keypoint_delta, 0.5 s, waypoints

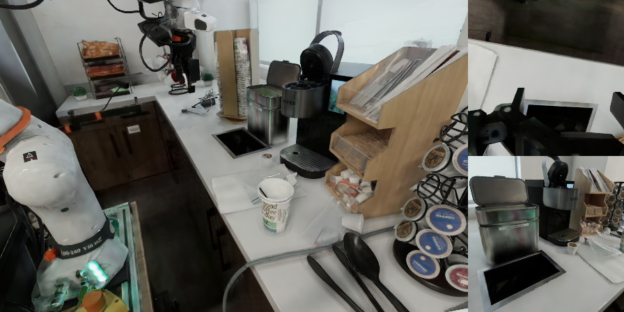R -163 152 726, -17 97 20, -53 -26 81, 88. Camera 480, -4 49 87, 100 8 0

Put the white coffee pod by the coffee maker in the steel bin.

R545548511533496498527512498
